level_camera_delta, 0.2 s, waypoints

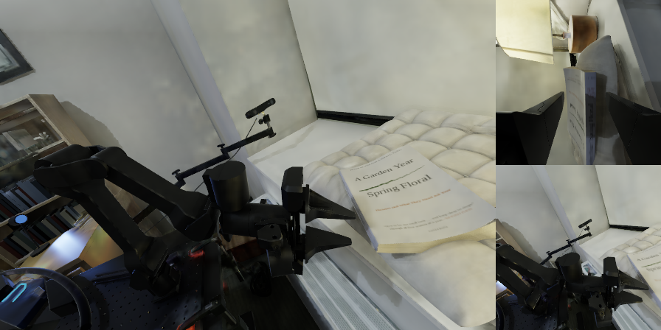R 51 262 229, 93 25 -27, -25 97 4, 51. Camera 411, -17 42 89, 92 38 0

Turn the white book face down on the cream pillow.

R501504500502501498501
